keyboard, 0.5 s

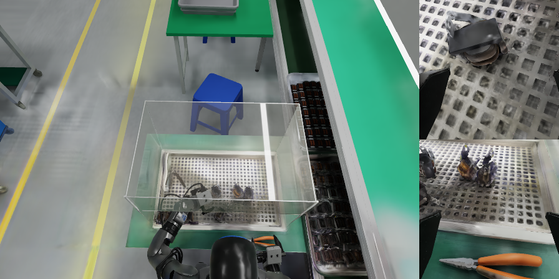R 203 1035 147, -13 32 94, 99 2 13, 82. L -9 1109 329, 64 67 39, 35 20 -91, 81. Camera 1163, -1 87 50, 100 1 0

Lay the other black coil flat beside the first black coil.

L> d2 r3 w9 k5 q12 l5
